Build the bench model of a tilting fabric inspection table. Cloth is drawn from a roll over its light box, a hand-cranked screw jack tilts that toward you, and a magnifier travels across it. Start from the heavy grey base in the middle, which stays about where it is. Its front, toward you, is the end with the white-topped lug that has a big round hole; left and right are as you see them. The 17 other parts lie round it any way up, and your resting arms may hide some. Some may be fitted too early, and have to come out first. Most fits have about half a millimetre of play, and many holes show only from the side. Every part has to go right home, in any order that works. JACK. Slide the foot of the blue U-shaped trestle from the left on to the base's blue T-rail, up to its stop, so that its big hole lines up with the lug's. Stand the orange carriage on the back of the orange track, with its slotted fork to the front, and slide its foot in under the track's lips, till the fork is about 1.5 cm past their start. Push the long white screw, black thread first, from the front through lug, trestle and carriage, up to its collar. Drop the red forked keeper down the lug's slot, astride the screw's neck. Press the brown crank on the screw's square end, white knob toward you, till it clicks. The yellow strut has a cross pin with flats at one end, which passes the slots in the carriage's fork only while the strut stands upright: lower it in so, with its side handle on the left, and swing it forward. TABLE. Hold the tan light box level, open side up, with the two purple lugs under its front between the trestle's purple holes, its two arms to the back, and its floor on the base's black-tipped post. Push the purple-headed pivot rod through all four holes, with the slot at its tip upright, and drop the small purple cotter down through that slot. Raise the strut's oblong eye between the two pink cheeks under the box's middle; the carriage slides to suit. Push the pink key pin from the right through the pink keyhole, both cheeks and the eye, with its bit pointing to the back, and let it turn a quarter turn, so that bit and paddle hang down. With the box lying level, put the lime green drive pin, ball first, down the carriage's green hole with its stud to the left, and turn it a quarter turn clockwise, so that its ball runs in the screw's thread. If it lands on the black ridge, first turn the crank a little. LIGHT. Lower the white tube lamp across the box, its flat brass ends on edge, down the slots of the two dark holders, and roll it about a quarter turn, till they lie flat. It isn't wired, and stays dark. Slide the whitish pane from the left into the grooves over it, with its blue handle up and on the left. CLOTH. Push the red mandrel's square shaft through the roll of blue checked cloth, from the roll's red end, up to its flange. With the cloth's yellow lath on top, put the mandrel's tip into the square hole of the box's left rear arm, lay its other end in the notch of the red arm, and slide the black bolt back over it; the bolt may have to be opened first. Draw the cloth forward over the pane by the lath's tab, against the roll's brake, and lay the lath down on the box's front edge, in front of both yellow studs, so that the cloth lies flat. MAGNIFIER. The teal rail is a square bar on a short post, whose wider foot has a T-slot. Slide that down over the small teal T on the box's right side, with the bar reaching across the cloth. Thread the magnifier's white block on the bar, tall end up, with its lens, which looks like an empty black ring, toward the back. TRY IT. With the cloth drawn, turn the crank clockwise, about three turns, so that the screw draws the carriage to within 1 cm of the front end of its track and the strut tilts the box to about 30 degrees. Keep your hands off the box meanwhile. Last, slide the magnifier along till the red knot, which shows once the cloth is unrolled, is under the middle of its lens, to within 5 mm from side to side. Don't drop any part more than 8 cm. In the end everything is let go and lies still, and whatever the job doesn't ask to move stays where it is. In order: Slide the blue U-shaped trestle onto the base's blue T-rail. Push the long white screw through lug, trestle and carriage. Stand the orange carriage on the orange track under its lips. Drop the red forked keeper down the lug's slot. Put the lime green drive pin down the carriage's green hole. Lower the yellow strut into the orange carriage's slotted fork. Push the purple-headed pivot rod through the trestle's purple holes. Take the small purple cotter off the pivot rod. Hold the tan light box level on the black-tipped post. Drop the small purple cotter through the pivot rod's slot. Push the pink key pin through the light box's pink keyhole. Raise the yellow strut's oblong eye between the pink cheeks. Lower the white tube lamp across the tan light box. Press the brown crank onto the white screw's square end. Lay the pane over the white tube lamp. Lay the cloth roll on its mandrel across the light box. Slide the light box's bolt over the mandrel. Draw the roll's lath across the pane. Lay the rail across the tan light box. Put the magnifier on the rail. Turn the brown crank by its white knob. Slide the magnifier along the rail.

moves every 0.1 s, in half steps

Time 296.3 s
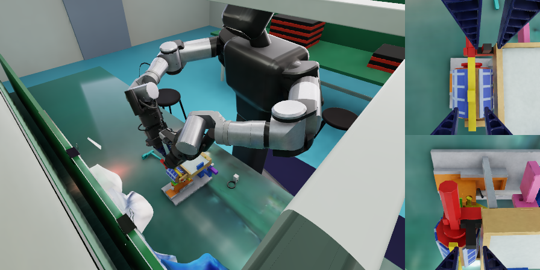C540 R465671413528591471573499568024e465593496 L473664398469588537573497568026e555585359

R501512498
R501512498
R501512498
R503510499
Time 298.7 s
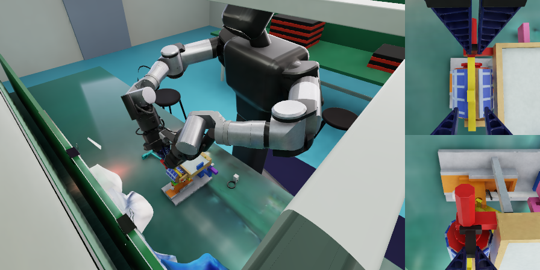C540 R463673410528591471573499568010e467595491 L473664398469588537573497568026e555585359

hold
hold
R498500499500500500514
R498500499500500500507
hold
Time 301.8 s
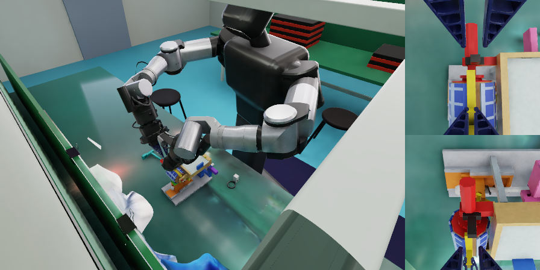C540 R461666412528591471573499568016e466592493 L470670402469587538574497568007e551589361

hold
hold
hold
hold
R496506510500496507517
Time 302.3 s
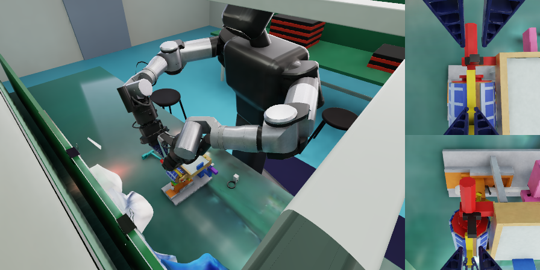C540 R460666412528592471573500569020e465592494 L470671402469587538574497568007e552589361

R491510518499490513517
R485518531500484522510 L506498506499500502494
R481524538501480529500 L511494512498500503494
R481526540501476532500 L516492520
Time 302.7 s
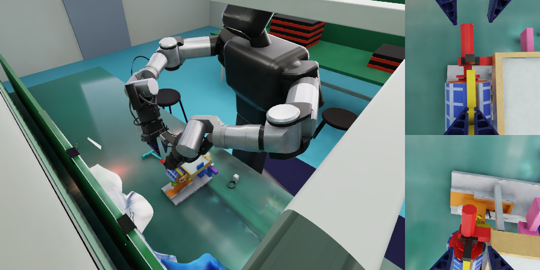C540 R456670419514595473563512577033e464589500 L472670403467587538573498568007e553588360

R484526540502476530500 L518492523499500502494
R484524540501478529500 L522492526
R483522539500478531500 L525492528
R484524540500478531500 L526492531
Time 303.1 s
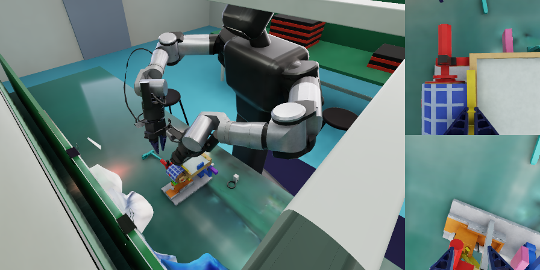C540 R452674427496596474546525585033e462587509 L477670408467587537573498569007e556586358

R488524537500476531500e498506544 L526490531
R487526539500478531500e498510544 L527490529
R489524536498478529500 L527490529
R488524537498478529500 L526492531
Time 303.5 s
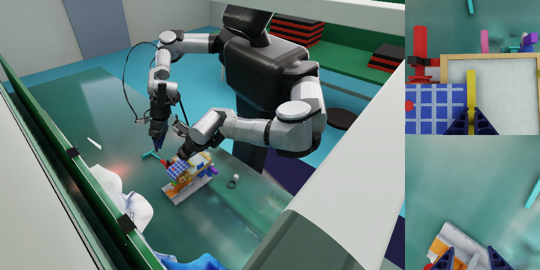C540 R447679434478593471524535591033e462588517 L483669413467587537573499569007e558584357

R490526539499478528500 L527492529
R491526540501478529500 L527492529
R491526540500480531500 L527492529
R495528537501478529500 L528492530
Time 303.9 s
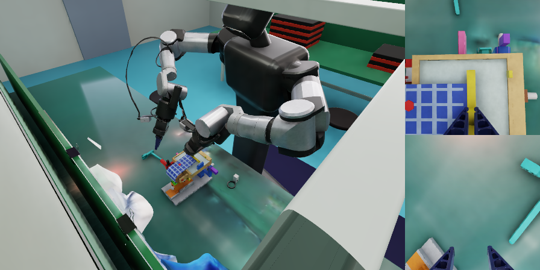C540 R444683442461585465501538592033e463590525 L489668419467587537573499569007e559583357

R496528540501478529500 L528492530e509506496
R494526539501480529500e516538546 L523494527e507508497
R496530540502480527500e518540547 L522496526
R495526537501480529500 L518496521
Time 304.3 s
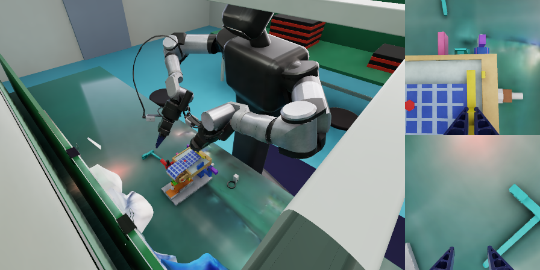C540 R441688449449575458478536591033e466597534 L494667424467587537573499568007e560583356

R494526539501478529500 L516496520
R498530541502478527500 L515496517
R495530542501480529500 L515496517
R495530542501480529500 L509498513
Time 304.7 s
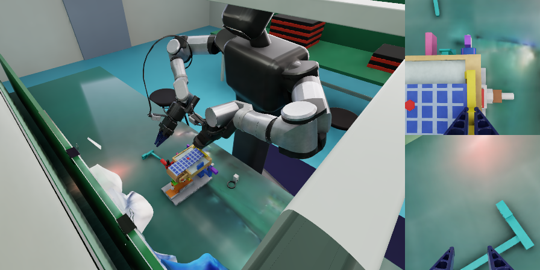C540 R439692456440561448456529585033e471603542 L497667427467587537573499568007e561584356

R495530542503480528500 L501498506
R493528541502480530500
R493528538501480529500e537538538
R494530539501480529500e538538534
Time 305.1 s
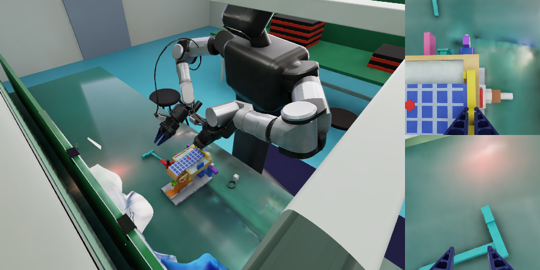C540 R438696463437547438437517576033e477609549 L498667427467587537573499568007e561584356

R491526537498482529500
R492528535501480529500
R491526532502482527500
R495520523501488517500
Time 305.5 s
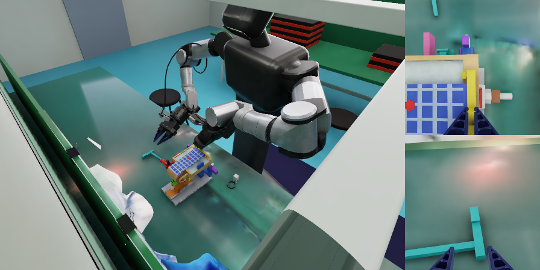C540 R436700469438533429426504567033e482615551 L498667427467587537573499568007e560584356

R496520510501494510500
R494520501500494507500
R496520500500494507500
R494516501501496506500
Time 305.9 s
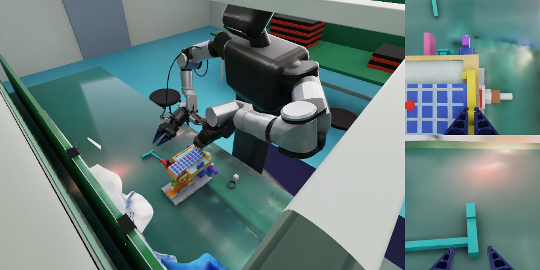C540 R434704470439530427423500564033e483619549 L498667427467587537573499568007e560584356

R498514499500498504500
R497512501501496506500
R498514499
R496512500500496504500
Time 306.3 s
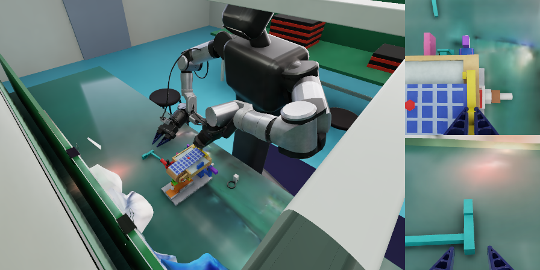C540 R434706470439528425422498563033e483621548 L498667427467587537573499568007e560584356

R500508496
R500506500
hold
R504502498
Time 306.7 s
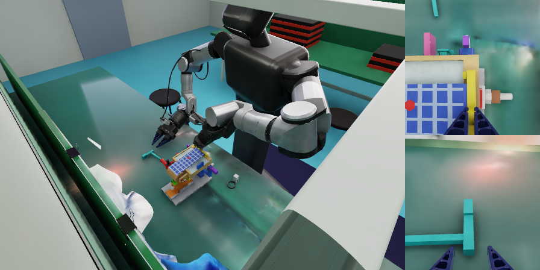C540 R433706470440527425422497562033e483622547 L498667427467587537573499568007e560584356

R504502498
R504502498
hold
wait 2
L501504503
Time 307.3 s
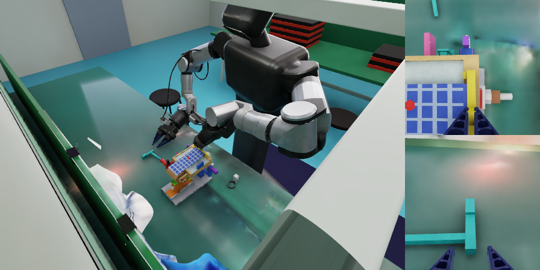C540 R434707470440527425421497562033e483622547 L497667427467587537573499568007e560584356

L500506504497500501494
L501510503
L504512500
L504514500
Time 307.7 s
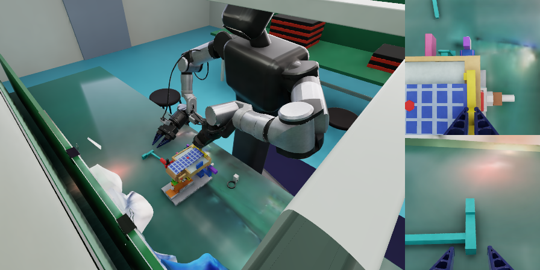C540 R434707470440527425421497562033e483622547 L497668428466587536573501568007e559584357

L506516499
L506510499
L504506498
L504506498
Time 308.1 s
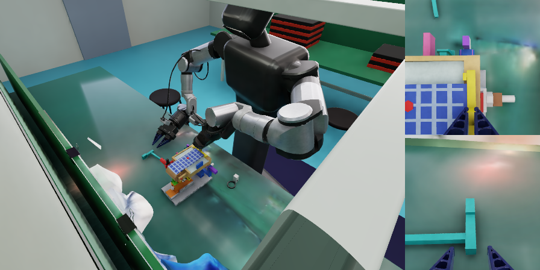C540 R434707470440527425421497562033e483622547 L497669428466587536573500568007e559585357

L504504498
L504504498
L504504498
L504504498
L504504498
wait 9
L500500500500500500516
L500500500500500500516
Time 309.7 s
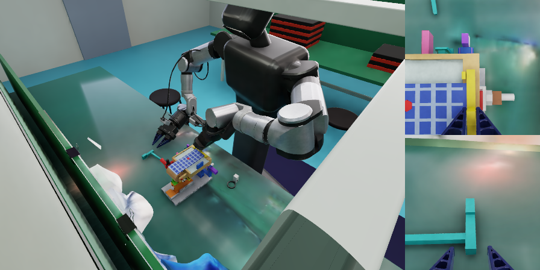C540 R434707470440527425421497562033e483622547 L498670428467587536573500568016e559585357

L499498502502500501511
L497496501
L496496502
L498498503
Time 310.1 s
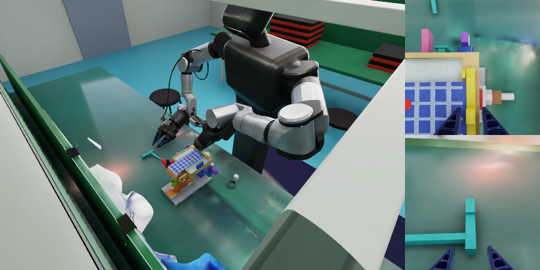C540 R434707470440527425421497562033e483622547 L498670428466587536573500568022e560585356

L498498503
hold
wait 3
L504484493
L511470486
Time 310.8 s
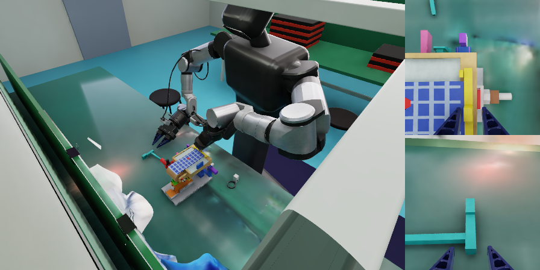C540 R434707470440527425421497562033e484622547 L499668427467587537573499568022e562584356

L529466473501500503522
L549472467503500502522
L542484479503500499512
L542506482504500500500
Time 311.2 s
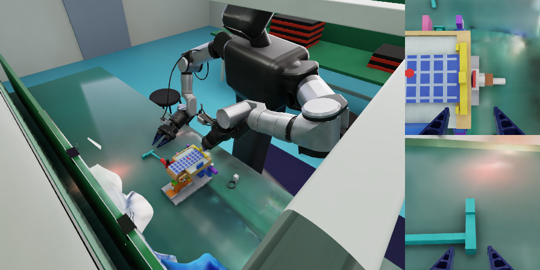C540 R434707470440527425421497562033e484622547 L506663422465585539573499568044e572579353

L554520478506500502500
L568532475507498497500
L546520487
L542528486e542512498
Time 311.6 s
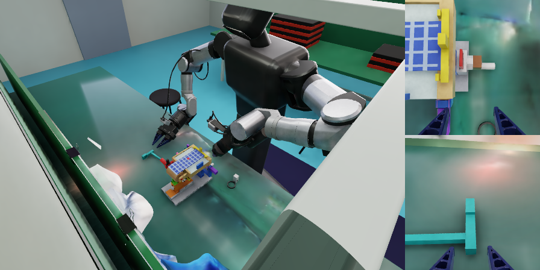C540 R434707470440527425421497562033e484622547 L516668418465584542573497568044e584579351

L547540485503498499500e549516498
L556548483
L538532489
L540534492503498499500
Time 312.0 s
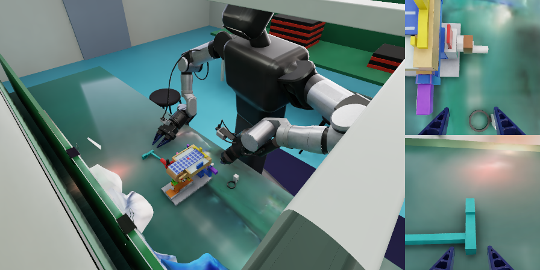C540 R434707470440527425421497562033e484622547 L525676416464583543573496568044e592582351

L548544492502496501500
L560556491502494497500
L539534499
L541534491500496500500
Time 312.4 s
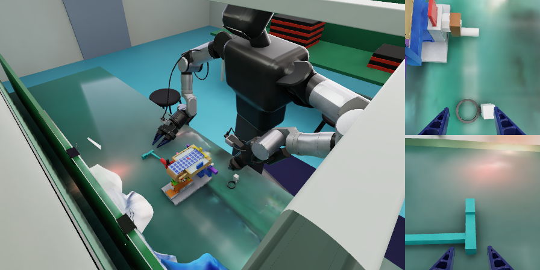C540 R434707470440527425421497562033e484622547 L533684415462582543572496570044e598584351

L548540488500494504500
L559544490500494500500
L543532492
L524530496498496499500
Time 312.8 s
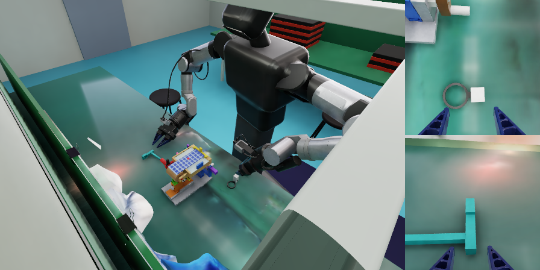C540 R434707470440527425421497562033e484622547 L542691413460582542570498572044e604586353

L513532499e517532506
L511530502499498502500
L507524497
L507520500
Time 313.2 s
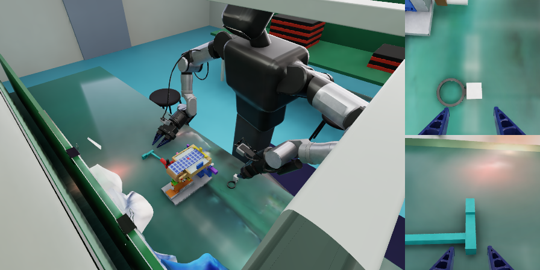C540 R434707470440527425421497562033e484622547 L544696414459581541569499572044e607592354

L504516498
L504514498497498501500
L504512498
L506512502
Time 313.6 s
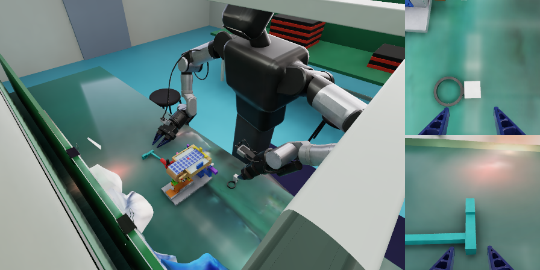C540 R434707470440527425421497562033e484622547 L544699414458581540569500573044e608594354

L504514498
L504510498
L502504497
hold
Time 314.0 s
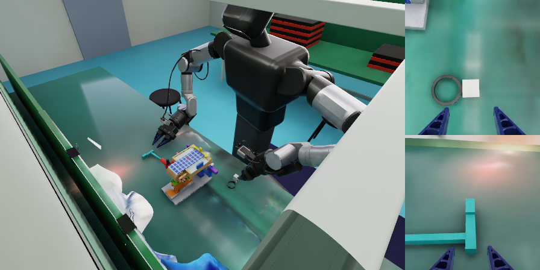C540 R434707470440527425421497562033e484623546 L545700414458582540568500573044e608596355

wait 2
R493512493 L492516505
R490522486 L486528510
R488522485 L486528510
R493512493 L495518504
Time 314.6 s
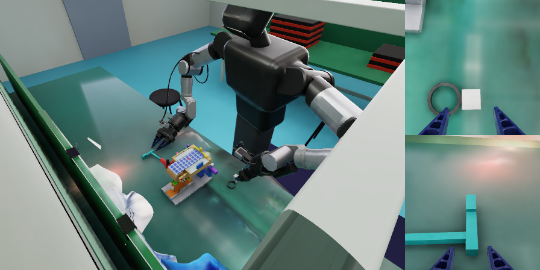C540 R432710467440527425421497562033e484626543 L542704416458581540569500573044e606601355

R492510495 L496514502
R493512493 L495516504
R493510493 L493516503
R494508494 L496512502
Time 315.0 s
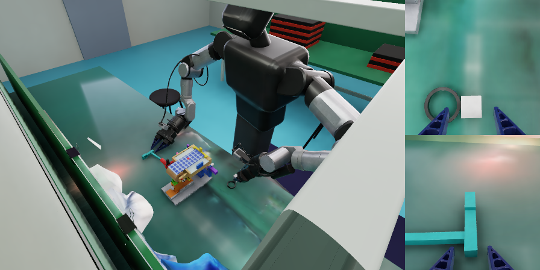C540 R431712466440527425421497562033e485628541 L541707417458581540568500573044e606604356

R496508495 L496510502e506516506
R496508495 L496510502e507518507
R496508495 L496510502
R494506494 L496510502
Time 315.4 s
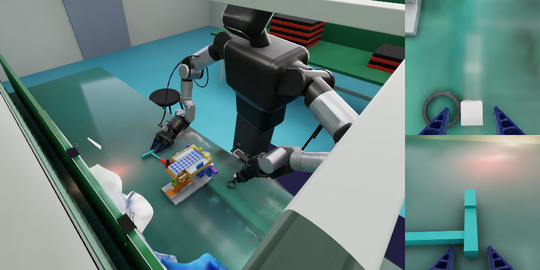C540 R430714465440527425421497562033e485629539 L540709418458582540568500573044e606607357

R497504498 L499508502
R498500499502500501467 L501504498498500499460
R500500500502500501467 L501502498498500499460
R497500501500500500481 L500500500500500500471
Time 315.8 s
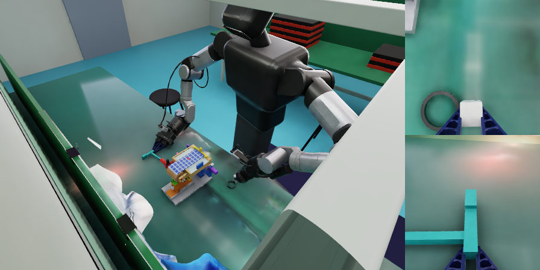C540 R430714465440527425421496562012e485630538 L540709418458582539568500573018e606608357

R496500502500500500489 L499500502500500500483
R500500500500500500489 L500500500500500500483
R501500498500500500489 L500500500500500500483
hold
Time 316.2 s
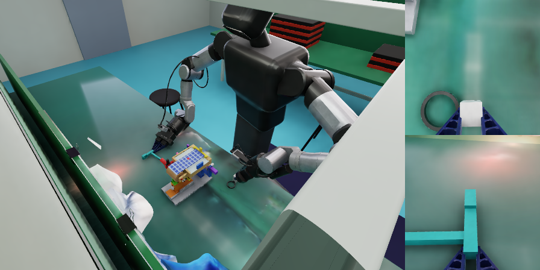C540 R430714465440527425421496561012e485629539 L540709418458582539568500573019e606608357

hold
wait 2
R500478500 L500478500
R500456500 L500458500
R500428500508502491490 L490432482
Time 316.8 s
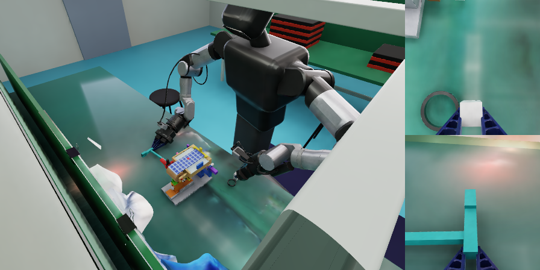C540 R430709466440530426422496562012e482623543 L540703418458582539568499573019e606603356

R507416497516504482490 L485416464501498503490
R515414484515504476490 L470414455
R526430478517504473490 L458418454
R523444482517502477490 L455430459498500503490e496442495
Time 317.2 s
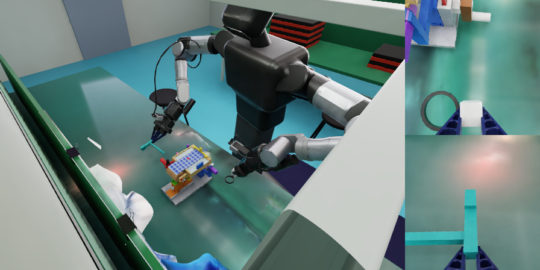C540 R432695466443550435424499566012e476604551 L534687409457581539567500574019e605586353

R522456483515500481490e483442501 L458442466e502460501
R518468490513502483490e485452498 L464450470496498502490
R516468486511502483490 L456450472496500502490
R519472488513500483490 L454450480500504500490
